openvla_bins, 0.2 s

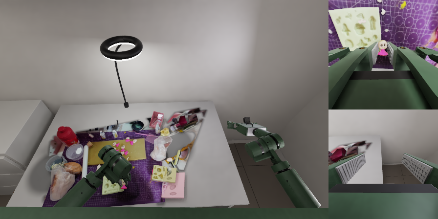R 421 77 919, 2 -11 99, 100 1 -2, 85. L -212 385 819, -1 67 74, 99 -10 11, 22. Base. Camera 905, 1 -67 -74

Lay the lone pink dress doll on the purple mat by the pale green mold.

128 128 128 128 128 128 255 140 137 120 128 136 137 56 128 128 128
